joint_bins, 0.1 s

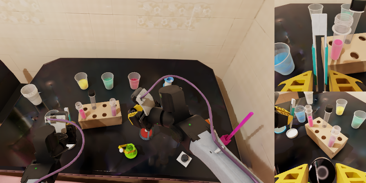R joints 30 71 60 -22 -28 -16, 283 4 257, 41 78 -48, 88 -47 0, 30. L joints 6 38 16 -2 0 0, 279 278 146, 91 10 -40, 11 -99 0, 16. Camera -61 -31 788, 64 4 -77, 7 -100 0

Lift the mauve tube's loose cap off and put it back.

128 128 128 128 128 128 0 116 133 143 117 127 128 37
